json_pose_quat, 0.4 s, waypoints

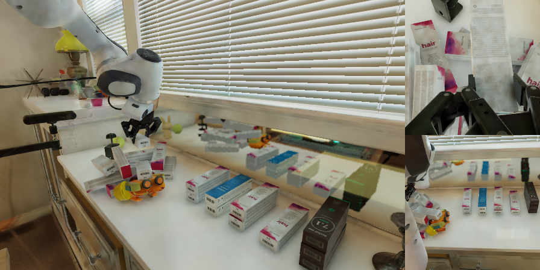R 570 298 139, 9 53 -84, 99 -17 0, 46. Camera 215 -469 388, 63 72 -28, 75 -66 -2
{"arm": {"position": [0.570, 0.298, 0.139], "rotation": [0.180, -0.734, -0.620, -0.213], "gripper": 0.046}}

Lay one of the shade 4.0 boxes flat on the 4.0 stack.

{"arm": {"position": [0.546, 0.180, 0.210], "rotation": [0.055, -0.780, -0.622, -0.038], "gripper": 0.007}}
